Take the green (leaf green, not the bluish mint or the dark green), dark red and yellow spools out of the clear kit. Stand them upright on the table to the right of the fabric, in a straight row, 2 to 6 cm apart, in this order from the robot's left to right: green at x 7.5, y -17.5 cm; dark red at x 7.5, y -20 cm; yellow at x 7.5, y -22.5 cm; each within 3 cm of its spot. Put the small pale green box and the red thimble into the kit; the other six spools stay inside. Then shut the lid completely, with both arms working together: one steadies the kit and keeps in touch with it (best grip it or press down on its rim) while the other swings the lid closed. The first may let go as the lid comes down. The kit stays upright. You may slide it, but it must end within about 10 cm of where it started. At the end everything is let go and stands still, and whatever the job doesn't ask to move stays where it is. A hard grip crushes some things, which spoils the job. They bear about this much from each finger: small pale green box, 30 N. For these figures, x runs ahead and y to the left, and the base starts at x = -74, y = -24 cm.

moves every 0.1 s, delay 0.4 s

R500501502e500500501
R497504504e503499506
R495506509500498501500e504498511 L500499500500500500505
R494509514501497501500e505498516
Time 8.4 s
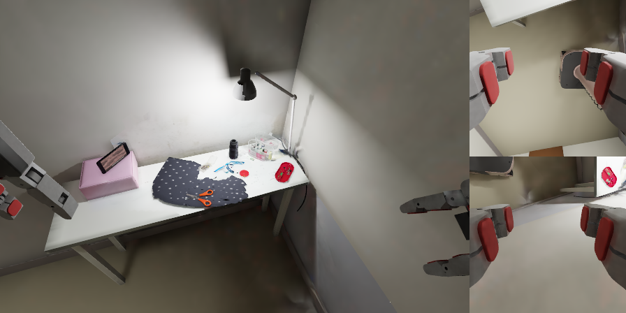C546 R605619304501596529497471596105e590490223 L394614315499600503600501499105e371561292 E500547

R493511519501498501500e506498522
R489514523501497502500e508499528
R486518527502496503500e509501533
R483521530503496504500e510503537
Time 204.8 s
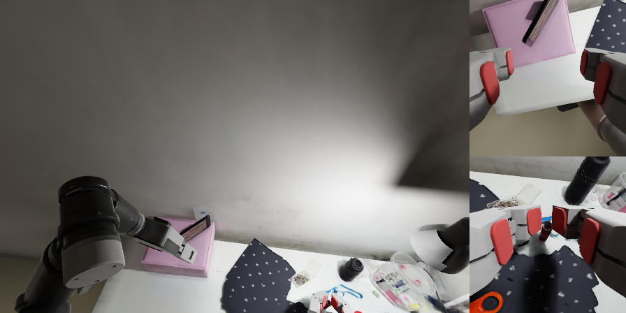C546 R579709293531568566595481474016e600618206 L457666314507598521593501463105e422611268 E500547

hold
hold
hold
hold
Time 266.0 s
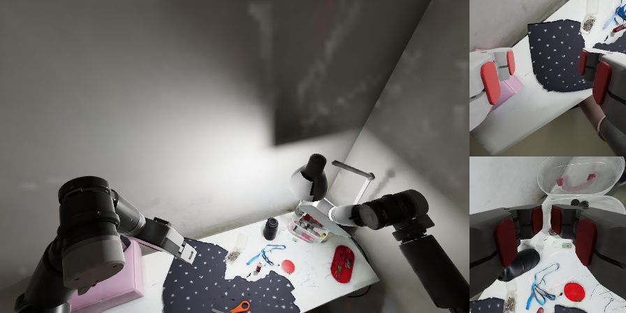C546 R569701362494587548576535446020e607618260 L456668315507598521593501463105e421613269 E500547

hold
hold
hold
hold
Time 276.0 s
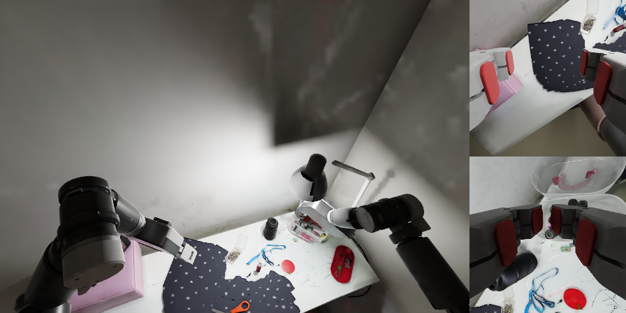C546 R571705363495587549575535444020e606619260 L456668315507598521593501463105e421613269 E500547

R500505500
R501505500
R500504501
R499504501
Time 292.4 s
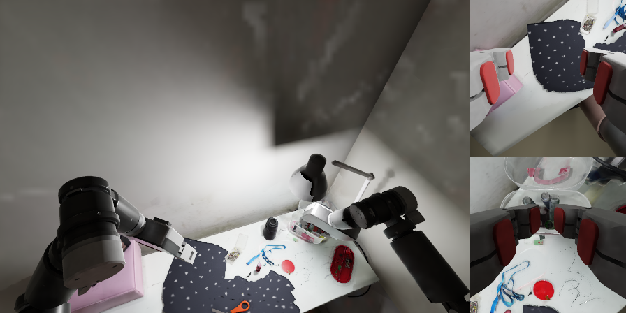C546 R578708354506592539583517447026e605617263 L456668315507598521593501463105e421613269 E500547

hold
hold
hold
hold
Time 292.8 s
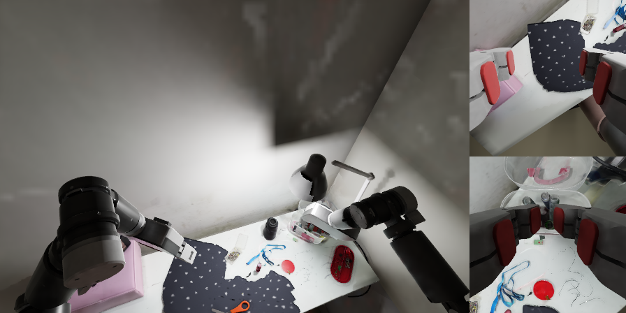C546 R578708354506592539583517447025e605617263 L456668315507598521593501463104e421613269 E500547

hold
hold
hold
hold
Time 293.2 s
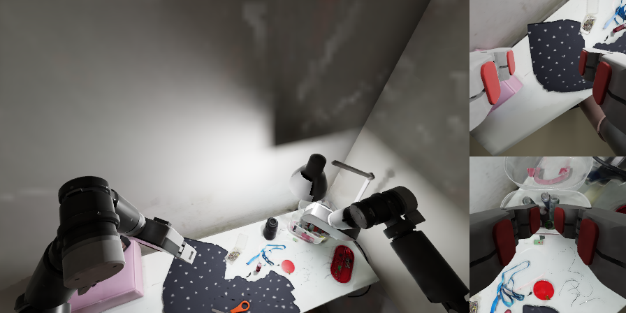C546 R578708354506592539583517447026e605617263 L456668315507598521593501463105e421613269 E500547

hold
hold
hold
hold
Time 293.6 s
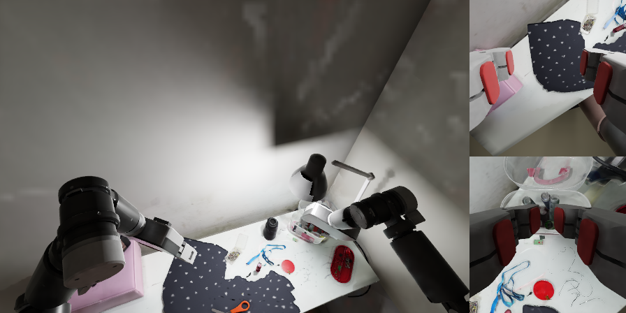C546 R578708354506592539583517447026e605617263 L456668315507598521593501463105e421613269 E500547

hold
hold
hold
hold
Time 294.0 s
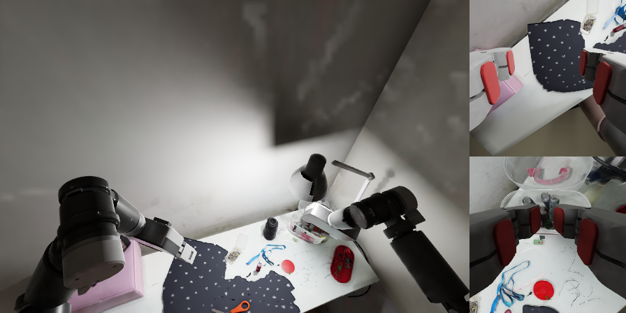C546 R578708354506592539583517447025e605617263 L456668315507598521593501463104e421613269 E500547

hold
hold
hold
hold
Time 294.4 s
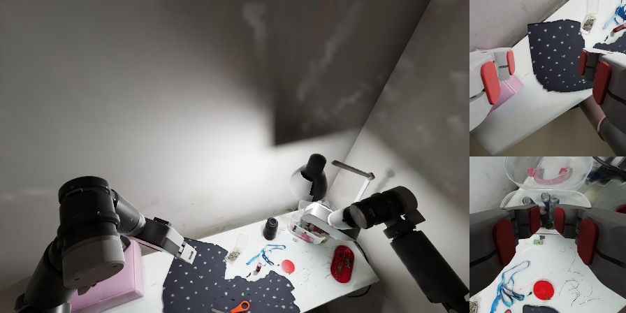C546 R578708354506592539583517447026e605617263 L456668315507598521593501463105e421613269 E500547

hold
hold
hold
hold
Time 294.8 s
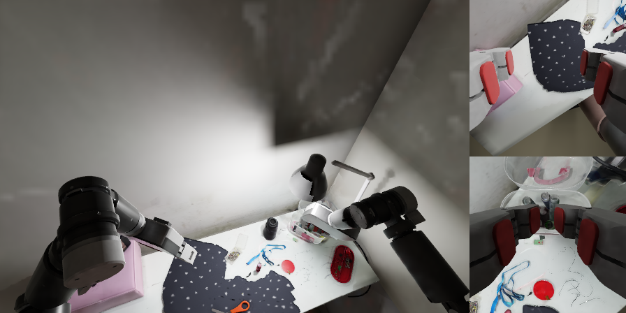C546 R578708354506592539583517447026e605617263 L456668315507598521593501463105e421613269 E500547

hold
hold
hold
hold
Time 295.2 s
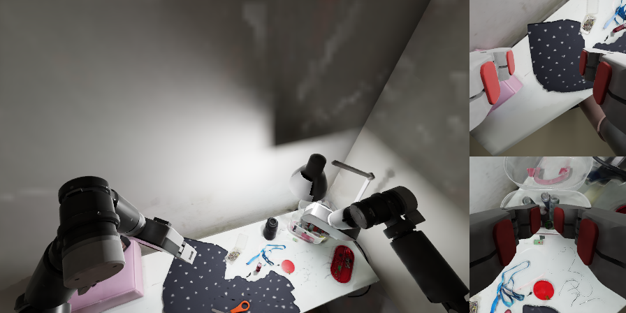C546 R578708354506592539583517447025e605617263 L456668315507598521593501463104e421613269 E500547

hold
hold
hold
hold
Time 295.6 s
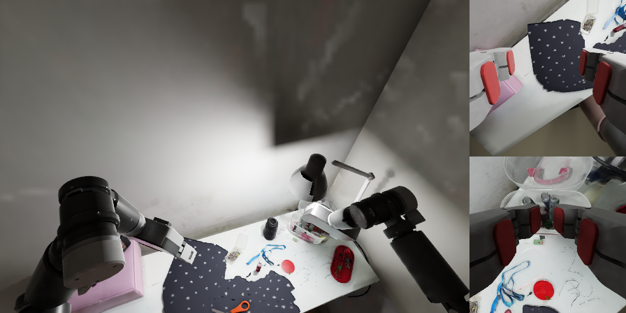C546 R578708354506592539583517447025e605617263 L456668315507598521593501463105e421613269 E500547

hold
hold
hold
hold
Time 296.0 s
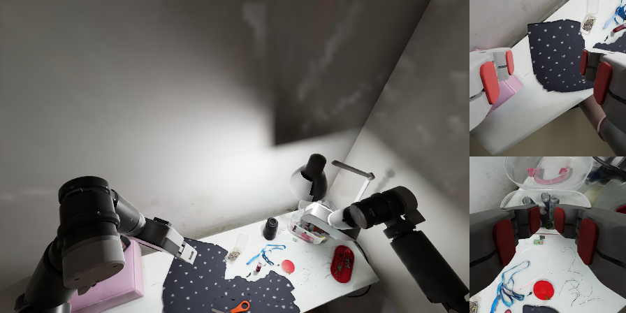C546 R578708354506592539583517447027e605617263 L456668315507598521593501463105e421613269 E500547

R500502499
R500503499
R500503500
R500503500
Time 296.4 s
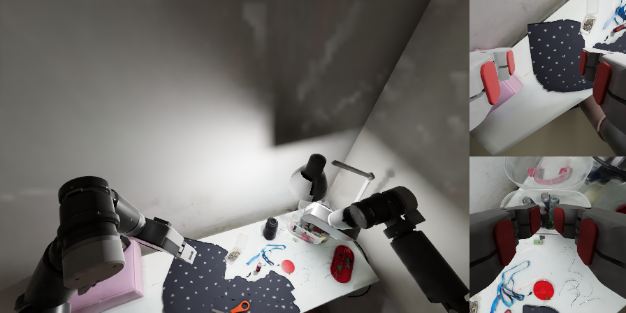C546 R578708354506592539583517447025e605617263 L456668315507598521593501463104e421613269 E500547

R500503500
hold
R500502500
R500502500
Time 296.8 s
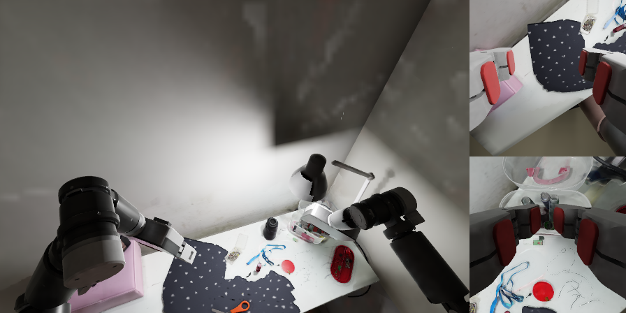C546 R578709354506592539583517447025e605617262 L456668315507598521593501463105e421613269 E500547

R500502500
R500502500
R501502500
R501502501
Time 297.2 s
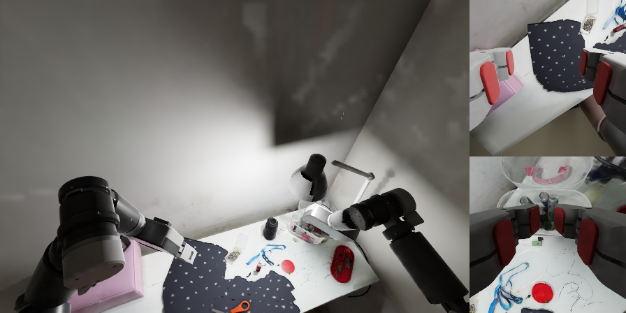C546 R578710354506592539583517447027e605617262 L456668315507598521593501463106e421613269 E500547

R500502500
R500502500
R500502501
R500502501
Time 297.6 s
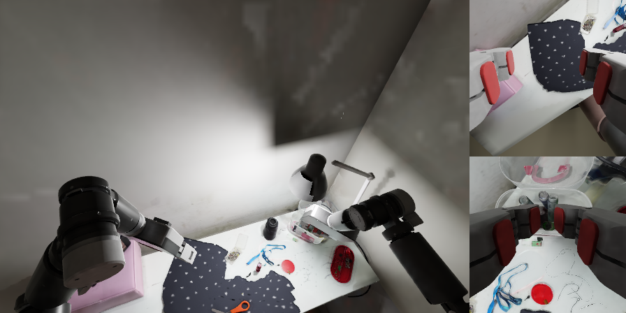C546 R578711354506592539583517447026e605617262 L456668315507598521593501463105e421613269 E500547

R500502500
hold
hold
hold
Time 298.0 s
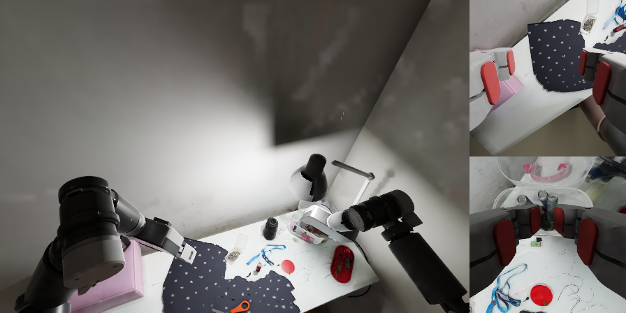C546 R578712354506592539583517447025e605617262 L456668315507598521593501463105e421613269 E500547

hold
hold
hold
hold
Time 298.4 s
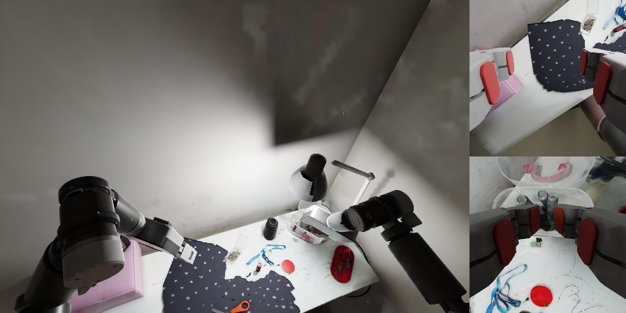C546 R578712354506592539583517448026e605617262 L456668315507598521593501463106e421613269 E500547

hold
hold
hold
hold
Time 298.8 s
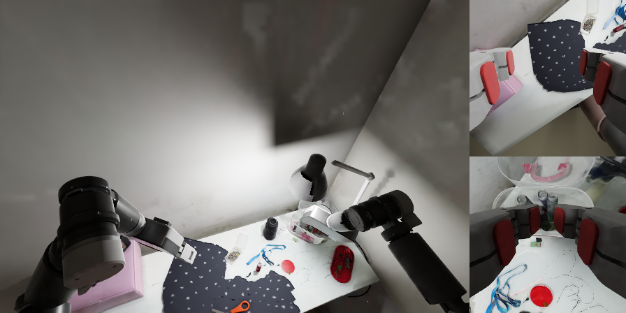C546 R578712354506592539583517448026e605617262 L456668315507598521593501463104e421613269 E500547

hold
hold
hold
hold
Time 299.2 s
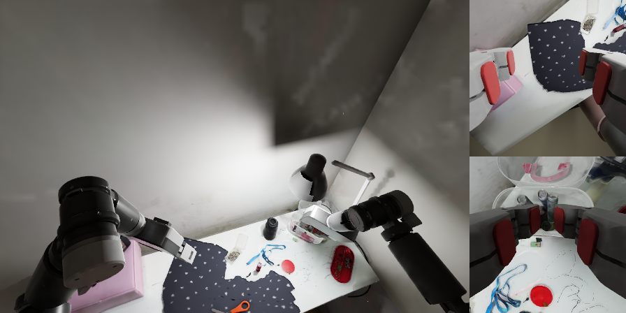C546 R578712354506592539583517448026e605617262 L456668315507598521593501463105e421613269 E500547

hold
hold
hold
hold
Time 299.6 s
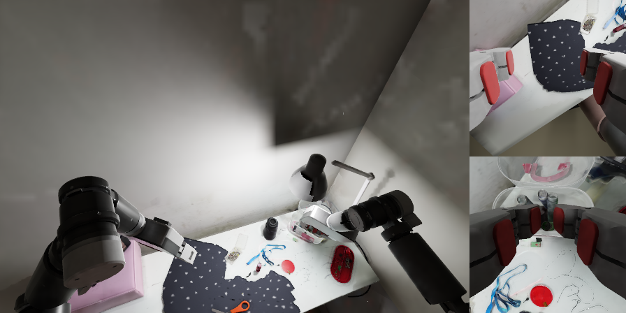C546 R578712354506592539583517448025e605617262 L456668315507598521593501463106e421613269 E500547

hold
hold
hold
hold
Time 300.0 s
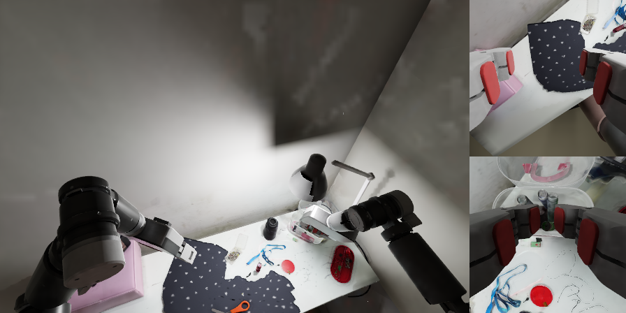C546 R578712354506592539583517448026e605617262 L456668315507598521593501463104e421613269 E500547

hold
hold
hold
hold
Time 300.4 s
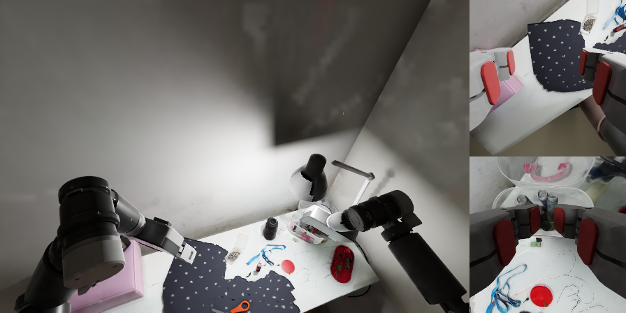C546 R578712354506592539583517448026e605617262 L456668315507598521593501463105e421613269 E500547

hold
hold
hold
hold
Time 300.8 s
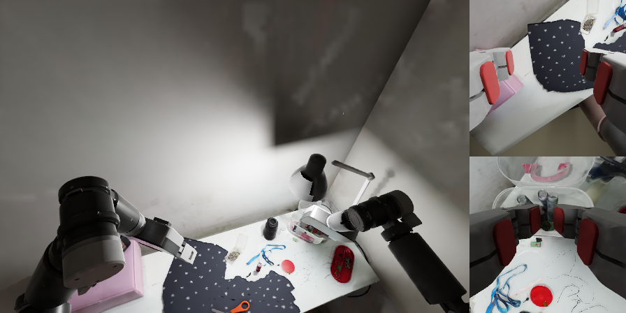C546 R578712354506592539583517448025e605617262 L456668315507598521593501463106e421613269 E500547

hold
hold
hold
hold
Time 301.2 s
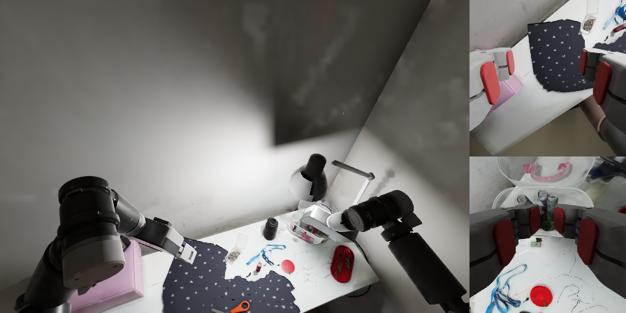C546 R578712354506592539583517448026e605617262 L456668315507598521593501463104e421613269 E500547

hold
hold
hold
hold
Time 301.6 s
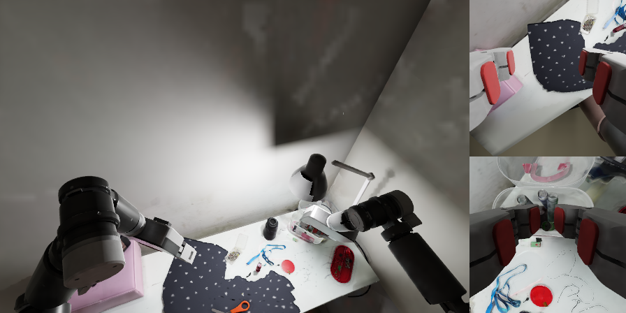C546 R578712354506592539583517448026e605617262 L456668315507598521593501463105e421613269 E500547

hold
hold
hold
hold
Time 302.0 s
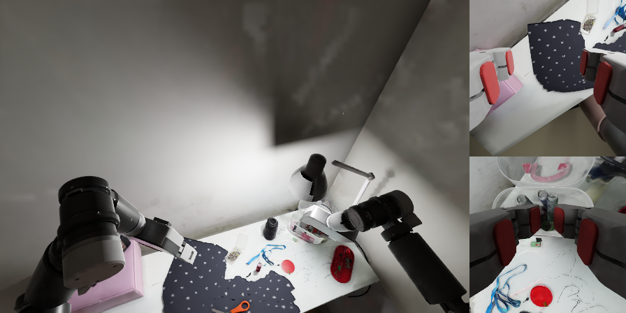C546 R578712354506592539583517448025e605617262 L456668315507598521593501463105e421613269 E500547

hold
hold
hold
hold
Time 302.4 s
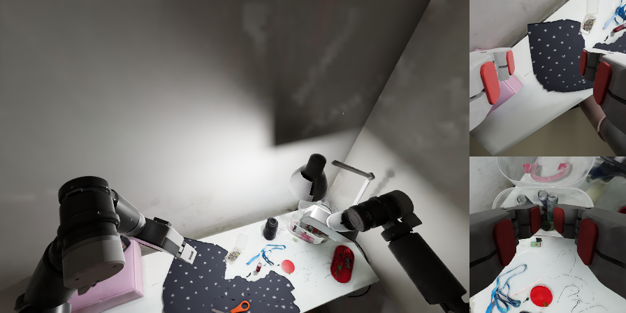C546 R578712354506592539583517448025e605617262 L456668315507598521593501463104e421613269 E500547

hold
hold
hold
hold
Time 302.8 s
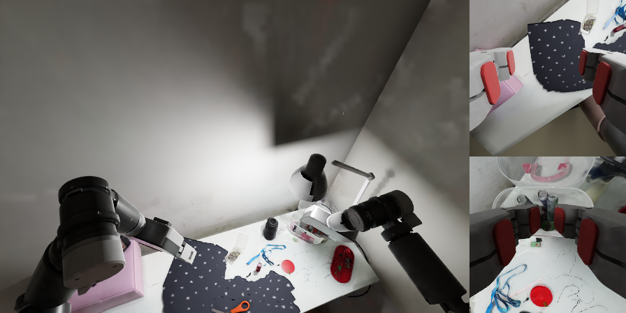C546 R578712354506592539583517448027e605617262 L456668315507598521593501463105e421613269 E500547

hold
hold
hold
hold
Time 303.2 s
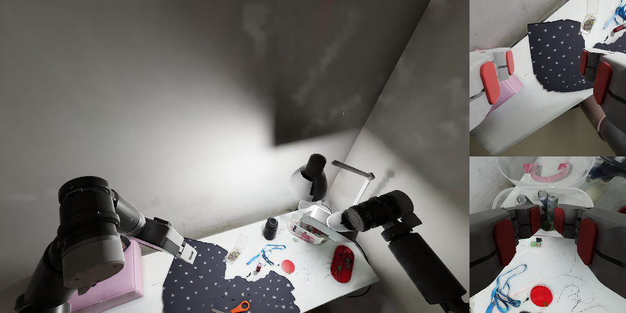C546 R578712354506592539583517448025e605617262 L456668315507598521593501463106e421613269 E500547

hold
hold
hold
hold
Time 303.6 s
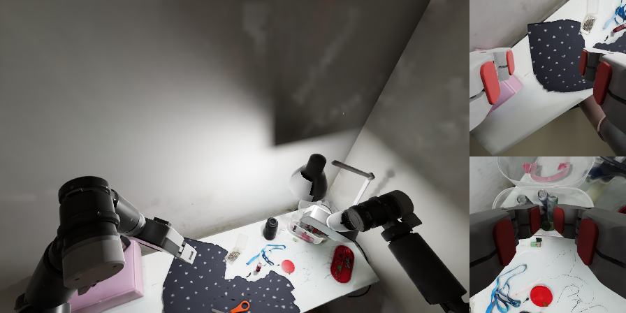C546 R578712354506592539583517448025e605617262 L456668315507598521593501463104e421613269 E500547

hold
hold
hold
hold
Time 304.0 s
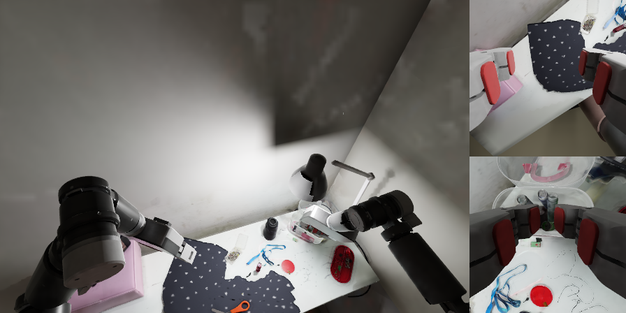C546 R578712354506592539583517448026e605617262 L456668315507598521593501463105e421613269 E500547

hold
hold
hold
hold
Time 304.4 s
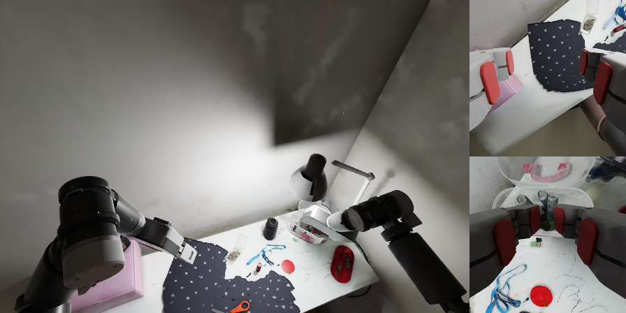C546 R578712354506592539583517448026e605617262 L456668315507598521593501463105e421613269 E500547

hold
hold
hold
hold
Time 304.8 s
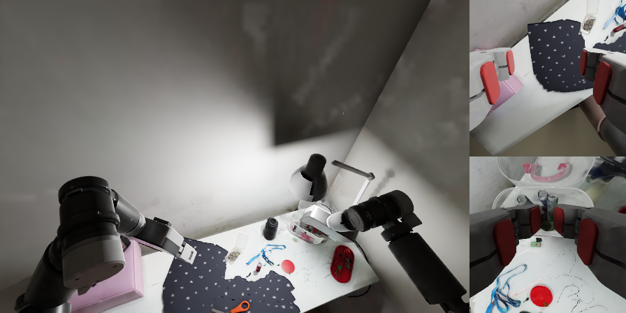C546 R578712354506592539583517448025e605617262 L456668315507598521593501463104e421613269 E500547

hold
hold
hold
hold
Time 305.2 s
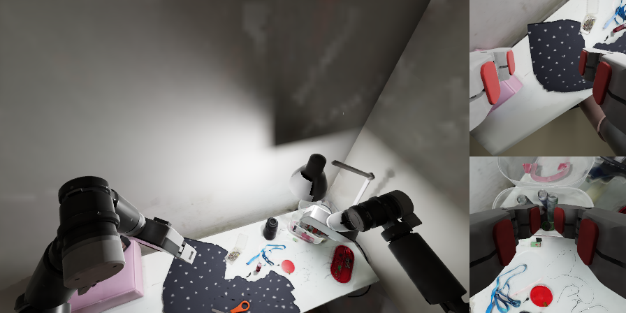C546 R578712354506592539583517448026e605617262 L456668315507598521593501463105e421613269 E500547

hold
hold
hold
hold
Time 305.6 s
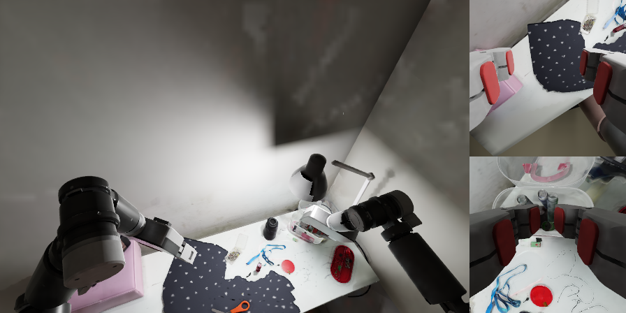C546 R578712354506592539583517448026e605617262 L456668315507598521593501463106e421613269 E500547

hold
hold
hold
hold
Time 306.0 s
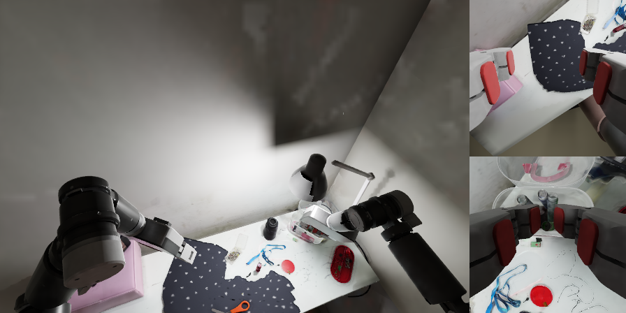C546 R578712354506592539583517448025e605617262 L456668315507598521593501463104e421613269 E500547

hold
hold
hold
hold
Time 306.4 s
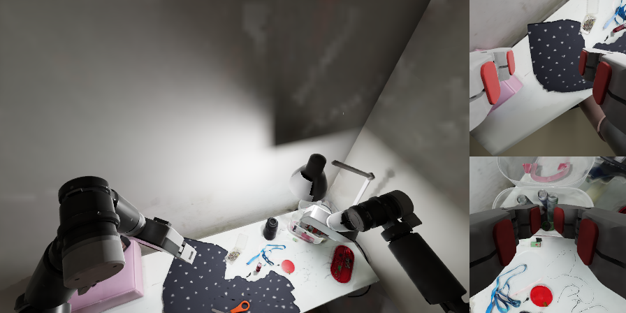C546 R578712354506592539583517448025e605617262 L456668315507598521593501463105e421613269 E500547

hold
hold
hold
hold
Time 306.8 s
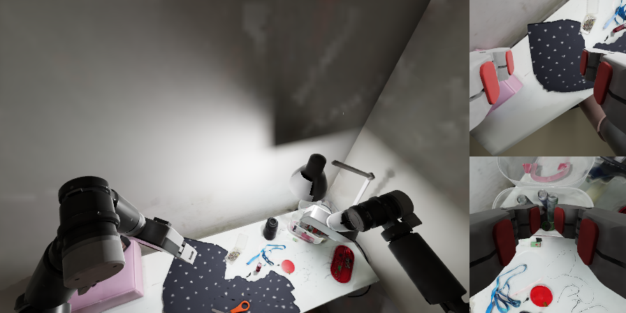C546 R578712354506592539583517448026e605617262 L456668315507598521593501463105e421613269 E500547

hold
hold
hold
hold
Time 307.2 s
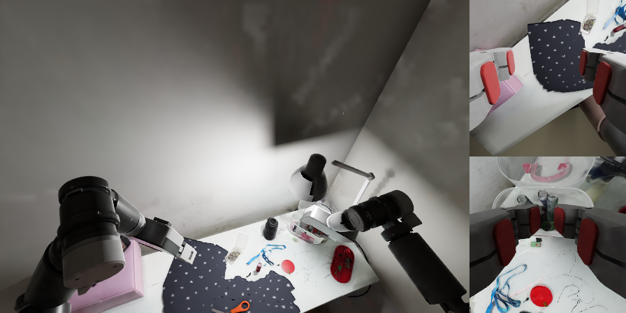C546 R578712354506592539583517448026e605617262 L456668315507598521593501463104e421613269 E500547

hold
hold
R500500500500499500493
R500500500500499500492
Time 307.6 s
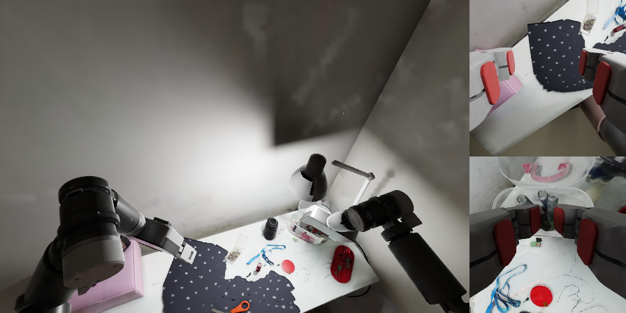C546 R578712354506592539583517448025e605617262 L456668315507598521593501463105e421613269 E500547

hold
hold
hold
hold
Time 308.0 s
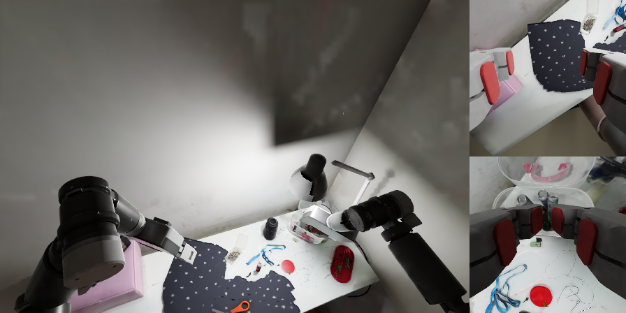C546 R578712354506592539584517448017e605617262 L456668315507598521593501463105e421613269 E500547

hold
hold
hold
hold
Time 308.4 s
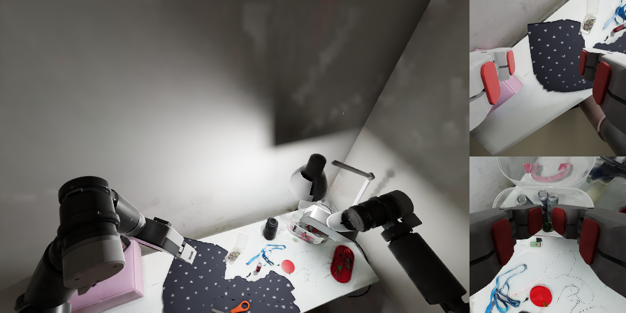C546 R578712354506592539584517448017e605617262 L456668315507598521593501463105e421613269 E500547

hold
hold
hold
hold
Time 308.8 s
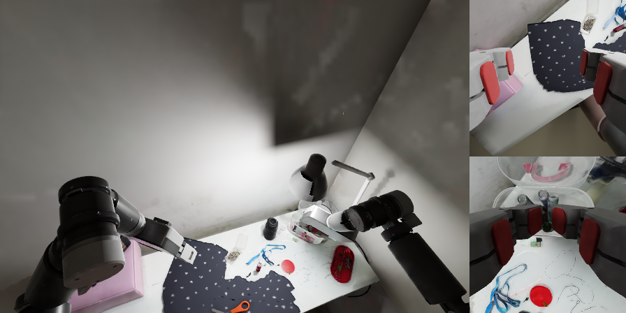C546 R578712354506592539584517448017e605617262 L456668315507598521593501463105e421613269 E500547

hold
hold
hold
hold
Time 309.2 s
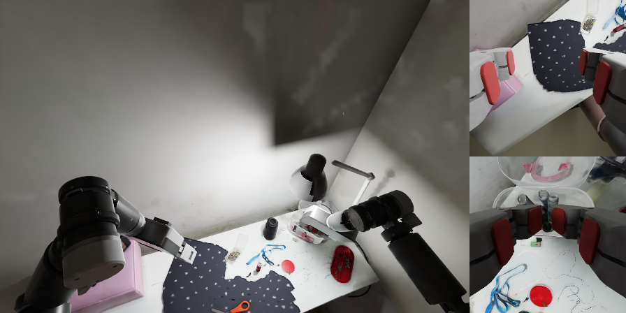C546 R578712354506592539584517448017e605617262 L456668315507598521593501463104e421613269 E500547

hold
hold
hold
hold
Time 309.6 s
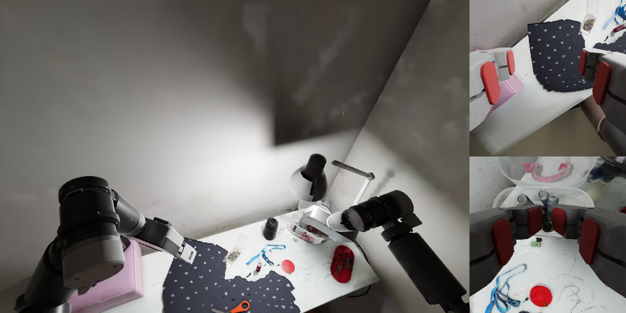C546 R578712354506592539584517448017e605617262 L456668315507598521593501463105e421613269 E500547

hold
hold
hold
hold
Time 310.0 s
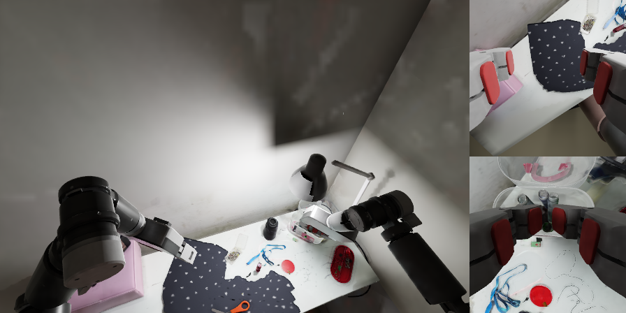C546 R578712354506592539584517448017e605617262 L456668315507598521593501463106e421613269 E500547

hold
hold
hold
hold
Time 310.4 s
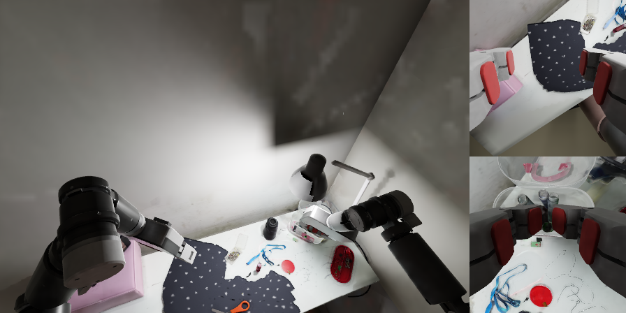C546 R578712354506592539584517448017e605617262 L456668315507598521593501463105e421613269 E500547

hold
hold
hold
hold
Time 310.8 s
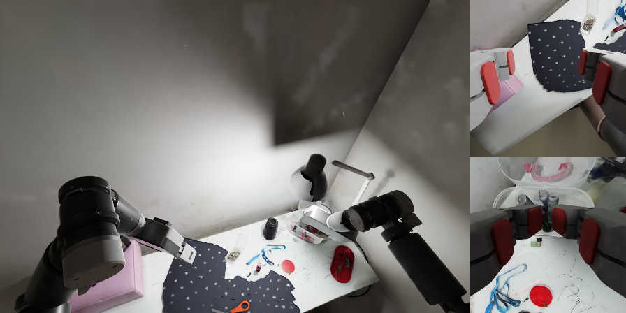C546 R578712354506592539584517448017e605617262 L456668315507598521593501463105e421613269 E500547

hold
hold
hold
hold
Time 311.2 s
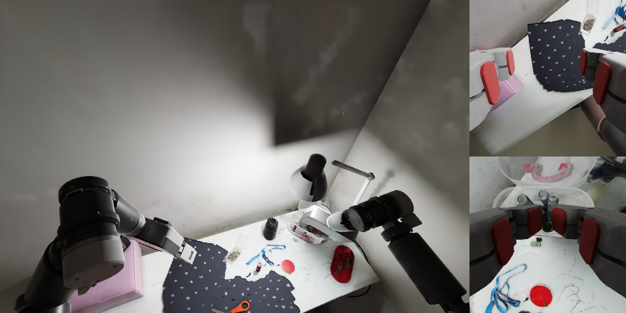C546 R578712354506592539584517448017e605617262 L456668315507598521593501463105e421613269 E500547

hold
hold
hold
hold
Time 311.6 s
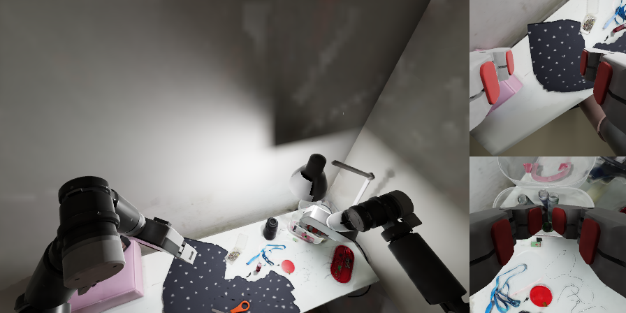C546 R578712354506592539584517448017e605617262 L456668315507598521593501463105e421613269 E500547

hold
hold
hold
hold
